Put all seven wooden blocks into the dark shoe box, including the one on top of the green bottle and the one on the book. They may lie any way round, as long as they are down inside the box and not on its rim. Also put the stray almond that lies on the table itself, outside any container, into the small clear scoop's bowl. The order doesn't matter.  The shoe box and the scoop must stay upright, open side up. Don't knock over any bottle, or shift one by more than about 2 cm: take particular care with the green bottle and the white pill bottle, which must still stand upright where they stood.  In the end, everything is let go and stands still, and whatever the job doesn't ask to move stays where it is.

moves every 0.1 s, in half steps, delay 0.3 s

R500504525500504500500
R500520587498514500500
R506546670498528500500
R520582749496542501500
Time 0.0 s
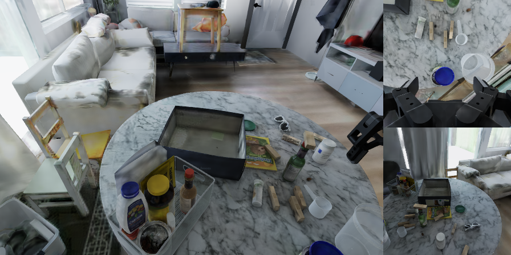C538 R590564314500600503600500498085

R521576718496538501500
R538604744496542501500
R552618734496542501500
R545596683496532501500
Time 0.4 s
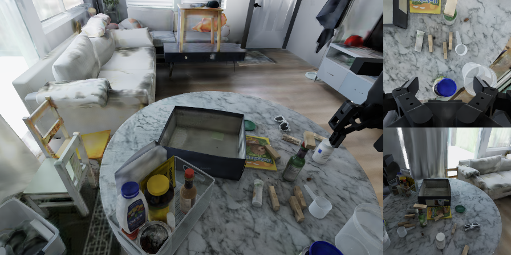C538 R591570334500600502599500486085

R542586648496528501500
R530558593498518500500
R518538555498510500500
R510522531498506500500
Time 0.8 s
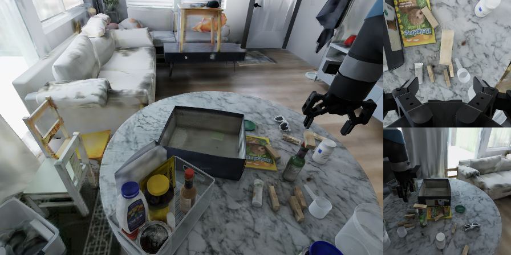C538 R596582360501600501596500472085

R504512515
R502508508
R501504504
hold
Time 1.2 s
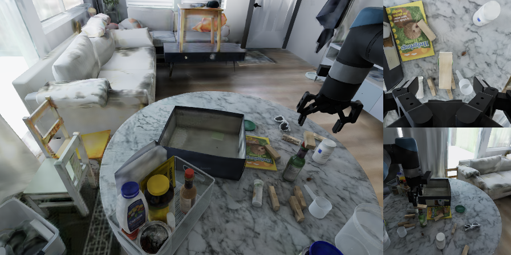C538 R598586366501600500595499468085

hold
hold
hold
hold
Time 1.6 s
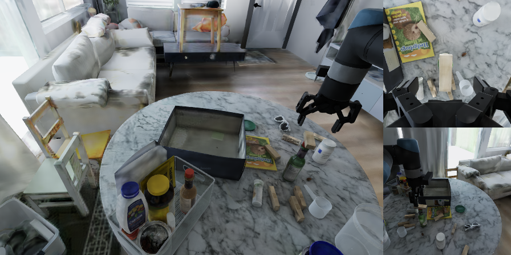C538 R599586367500600500594500467085

R500512498500502500467
R500524498500502500467
R498536499500504500467
R498544499
R498550499500504500480
R498540499500504500494
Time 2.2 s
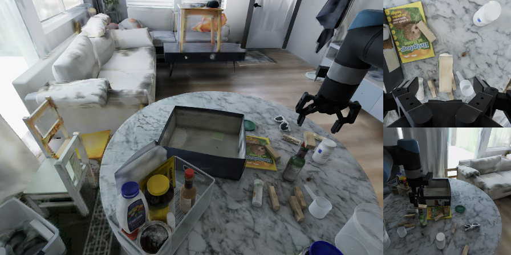C538 R599588367500600500594500466072

R498534499
R499528496
R499520496
R499514496
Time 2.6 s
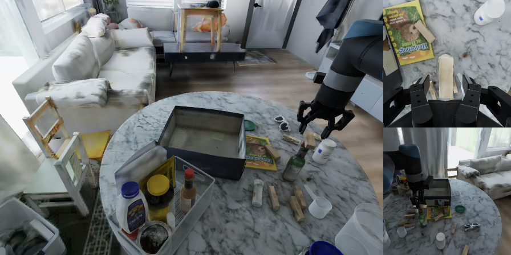C538 R598592367500600500593500464052

R499510496
R499508496
R500506498500500500460
R498504499500500500460
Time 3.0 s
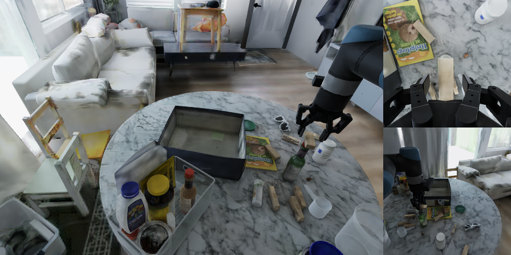C538 R598594367500600500593500464052

R498502499500500500460
hold
R496484501500500500461
R492468502500500500476
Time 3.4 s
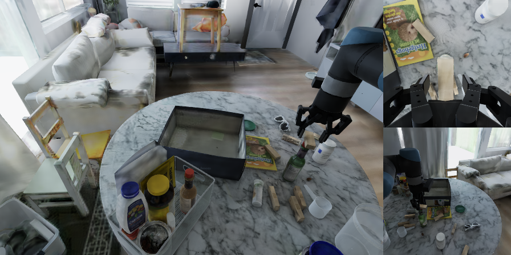C538 R598595367500600500593500464039

R475442506500498500477
R459420510500498500477
R432400517502496500477
R411386523502494500490
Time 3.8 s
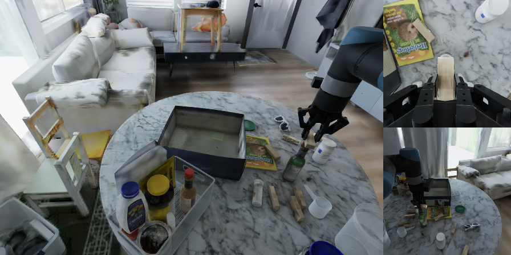C538 R598594367500600499593500464023

R395386525502494500490
R385388527500492500490
R389400526500494500490
R395410525500494500490
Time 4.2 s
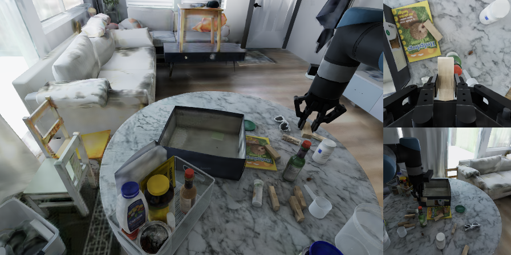C538 R589583369500600500594500466023

R410426521
R422438518500496500490
R442452515
R455464511
